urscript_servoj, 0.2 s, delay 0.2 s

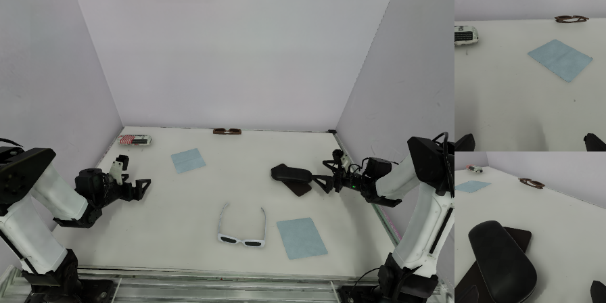R joints -13 115 39 48 -58 -25, 416 -351 73, 65 72 -24, 75 -66 1, 95. L joints -1 98 14 60 18 1, 357 340 68, 86 -33 -38, -32 -94 9, 95. Camera -172 9 674, 75 0 -66, 2 -100 2
servoj([-0.2287, 2.0143, 0.6841, 0.8420, -1.0206, -0.4422]) # right
rq_move(0) # right
servoj([-0.0220, 1.7049, 0.2510, 1.0449, 0.3170, 0.0249]) # left
rq_move(0) # left

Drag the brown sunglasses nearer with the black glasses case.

servoj([-0.2290, 2.1258, 1.0338, 0.0821, -1.2890, -1.0212]) # right
